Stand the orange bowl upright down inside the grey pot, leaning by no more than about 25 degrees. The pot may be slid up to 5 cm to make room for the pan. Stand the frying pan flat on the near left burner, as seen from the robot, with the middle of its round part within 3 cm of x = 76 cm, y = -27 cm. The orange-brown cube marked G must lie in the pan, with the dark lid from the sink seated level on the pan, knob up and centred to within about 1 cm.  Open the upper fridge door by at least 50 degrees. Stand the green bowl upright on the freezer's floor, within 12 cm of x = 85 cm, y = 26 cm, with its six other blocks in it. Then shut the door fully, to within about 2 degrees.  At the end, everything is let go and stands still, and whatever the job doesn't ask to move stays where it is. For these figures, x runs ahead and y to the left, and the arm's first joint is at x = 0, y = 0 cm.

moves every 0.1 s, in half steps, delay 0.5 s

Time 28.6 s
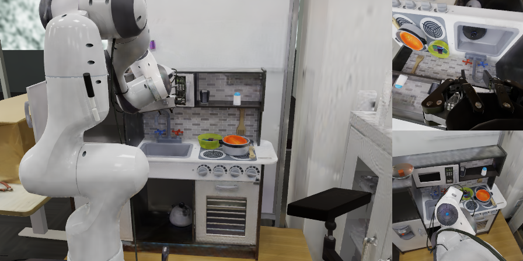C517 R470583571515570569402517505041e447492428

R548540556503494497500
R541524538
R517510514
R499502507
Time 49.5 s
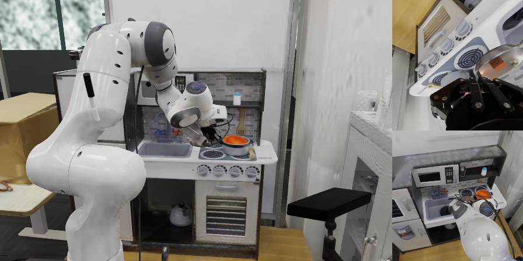C517 R514617571519578560432466565007e457507451

hold
R501516504
R507534507
R518554513
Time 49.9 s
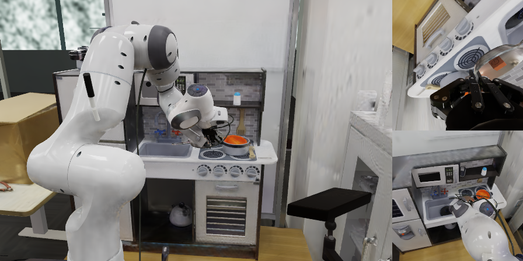C517 R514617572518578560432466565007e459510453

R526560517
R531538517
R535518515
R526504511
R513510507
R504510501
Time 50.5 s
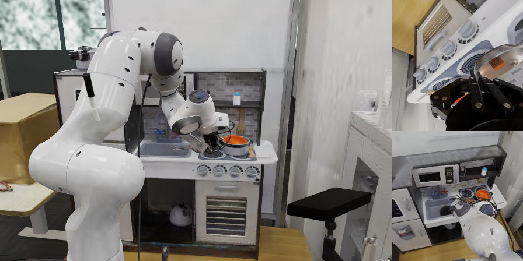C517 R517626573518578560432466565007e463514455

R501504504
hold
hold
R501500501500500500517
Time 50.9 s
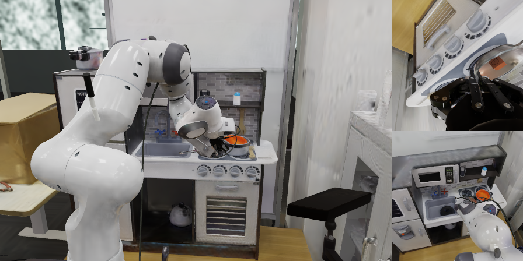C517 R522629575518578560432466565007e467518458

R501500501500500500517
R500500500500500500517
R500502500500500500507
R501486493
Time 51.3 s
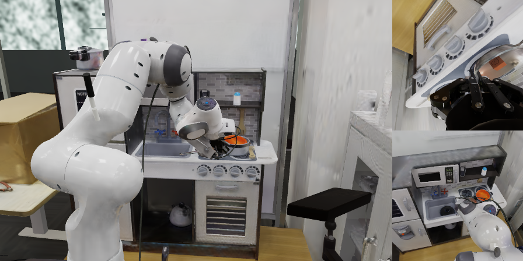C517 R522629575518578560432466565007e467519458

R501466487
R479442485496492499500
R455434486490484496500
R417460507483472492508
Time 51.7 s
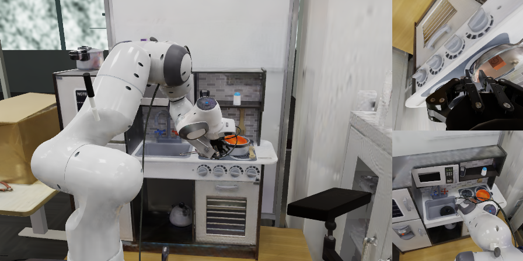C517 R522629575518578560432466565024e467518458

R395490526479462487508
R390510537476458487512
R397502539477458486505
R398496534479458487510
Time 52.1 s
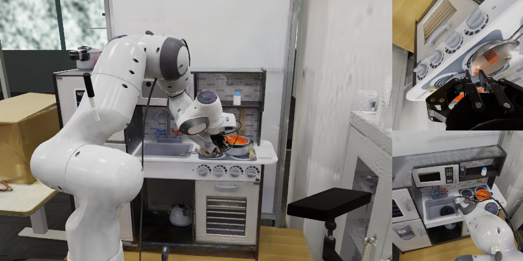C517 R519620574516579559428468561024e462514455

R397496536479460487506
R403500536479462487509
R411498536480464489500
R438498526486474492506
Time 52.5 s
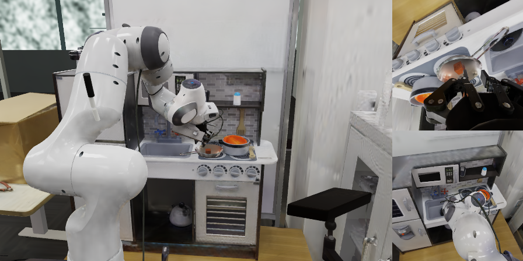C517 R495619580507587550409484539038e451511456

R459498516491482494500
R483500506496492496500
R494500503
hold
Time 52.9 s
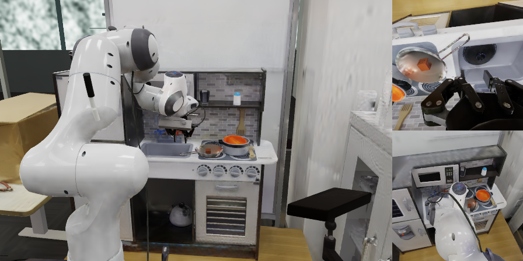C517 R474618588502593538401497513048e445513459

hold
hold
hold
R499516504503504500500
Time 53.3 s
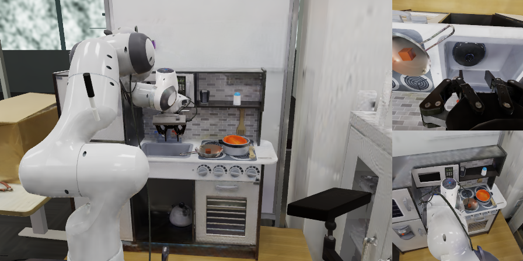C517 R468618590502594534400500505051e442515461

R497534508504506501500
R497568517508510500500
R496586524510512499500
R494586525508510497500
R493576524507506499500
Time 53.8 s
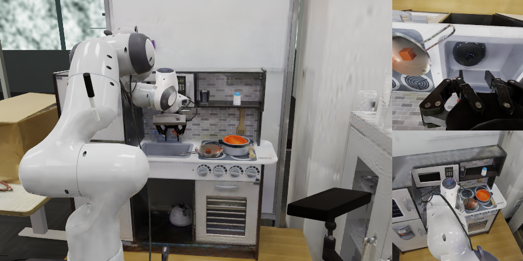C517 R469619590502594534400500506051e442516462

R500546517
R503530511
R501518507
R499516507
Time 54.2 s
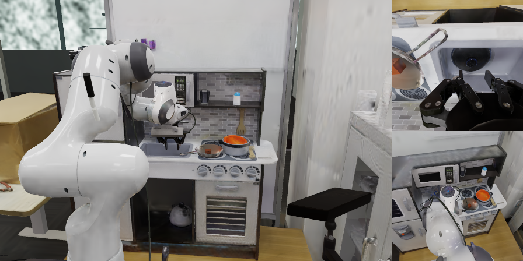C517 R468635593506592539401500513051e441523467

R499512504501500501460
R500502503501500501460
R499498501501500501460
R500498500500500500462
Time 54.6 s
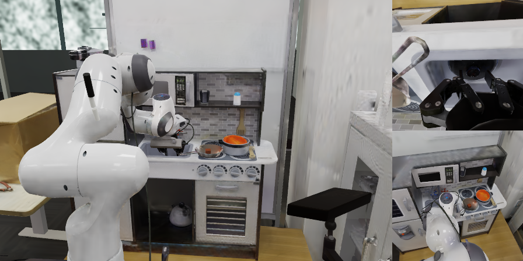C517 R468643596506591540401500514051e441530471

R499500499499500501470
R500500500499500501471
R500500500500500500471
hold
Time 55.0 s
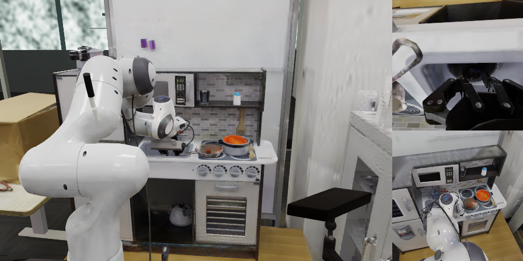C517 R468645596506591540401500515030e441531472

hold
R499482499
R499462499
R499426496
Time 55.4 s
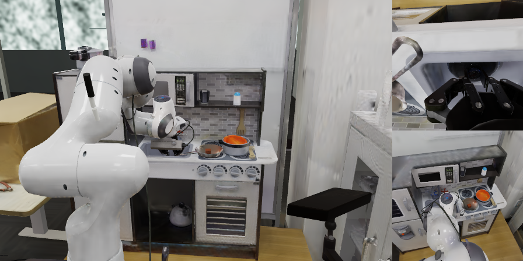C517 R468645596506592540401500515030e441531472

R501404493
R514394472
R525396452
R558420433499504499490
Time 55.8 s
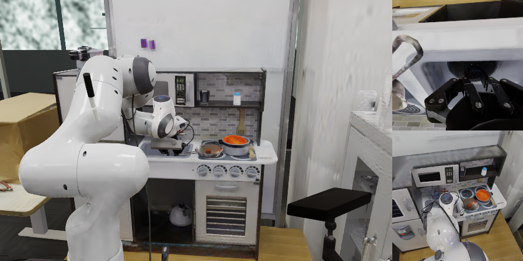C517 R468642597506591541401500514030e441528470

R577440430500506500490
R599476451500512500490
R599494474500514500490
R572504495499512499490
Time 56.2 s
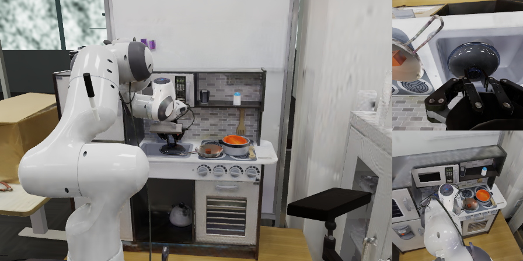C517 R470621593506591541401500515030e442518463

R549502498500508500490
R520498500
R506498500
hold
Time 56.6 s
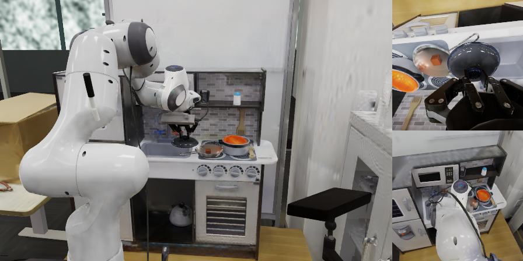C517 R489613582509591540403500522030e446509455

hold
hold
hold
hold
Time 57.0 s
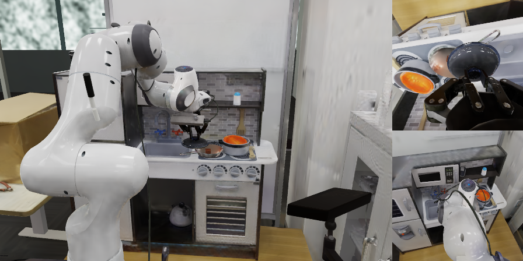C517 R495613582510591540403500526030e448510456

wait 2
R520508503
R538518507
R552526510
R542524511
R521512510
R517508508
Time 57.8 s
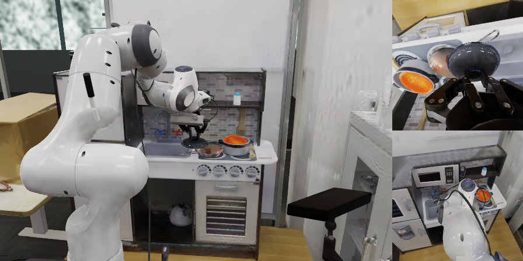C517 R495613582510591540403500526030e449511457

R518508507
R524510507
R513506504
R507502504
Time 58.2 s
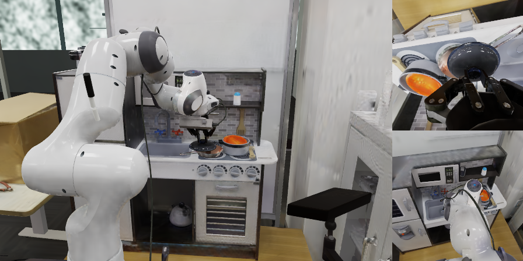C517 R505618583511591540403500526030e452515460

R507502504
R514504506
R514504506
R507508504
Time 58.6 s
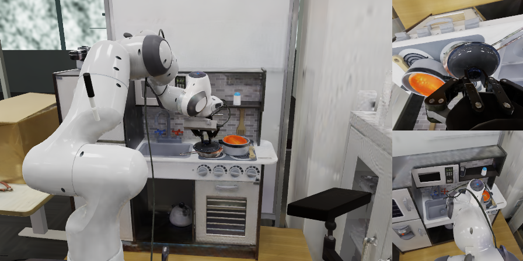C517 R509619584511591540403500526030e454517461

R500510503
R499510501
R500504503
hold
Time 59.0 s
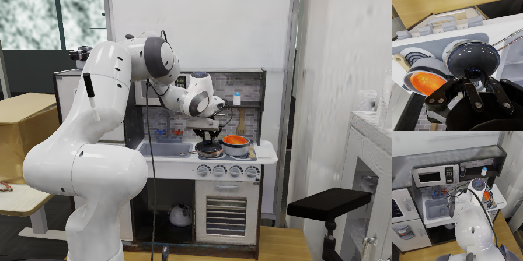C517 R511619585511591540403500526030e455518462

hold
hold
hold
hold
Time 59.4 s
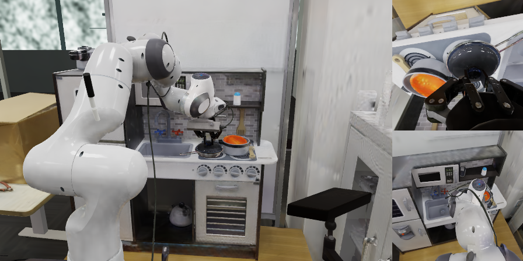C517 R511620585510591540403500526030e456519462

R500500500500500500526
R500500500500500500526
R500500500500500500526
R500500500500500500517
R497482494500500500508
R496464487
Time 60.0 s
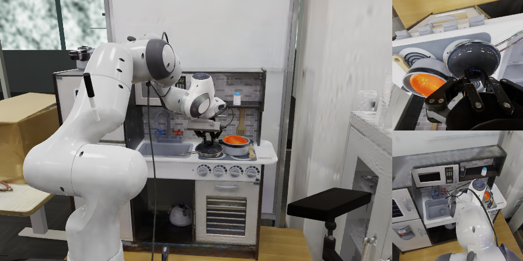C517 R511620585510591540403500526030e456519462

R491426469
R490404456
R487394448
R487400448
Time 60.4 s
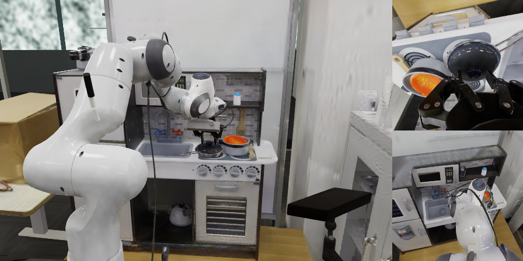C517 R511620585510591540403500526055e456517461

R491430460
R493452470
R497484486
R500498492
